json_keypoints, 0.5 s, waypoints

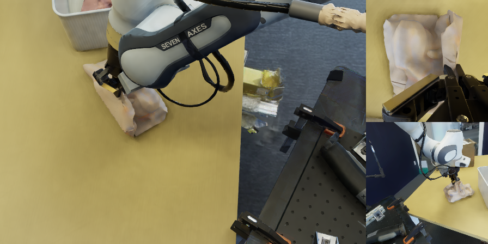R 716 28 110, 11 21 -97, 39 89 24, 8. Camera 352 368 1006, 21 -35 -91, -86 -52 0
{"arm": {"points": [702.6, 2.7, 226.2, 710.3, 15.3, 106.3, 721.2, 40.2, 112.8]}}

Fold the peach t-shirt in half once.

{"arm": {"points": [664.6, -67.5, 207.4, 676.9, -34.1, 92.4, 683.3, -16.7, 99.9]}}
